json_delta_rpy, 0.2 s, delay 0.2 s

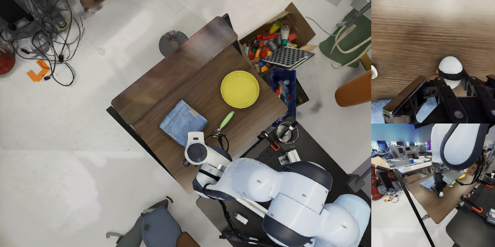R 486 180 24, 0 0 -100, -9 100 0, 29. Camera 494 229 1405, 9 -8 -99, -64 -77 0

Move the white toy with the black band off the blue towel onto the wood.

{"arm": {"position": {"x": -0.2, "y": 0.3, "z": 0.3}, "grip": 0.00}}
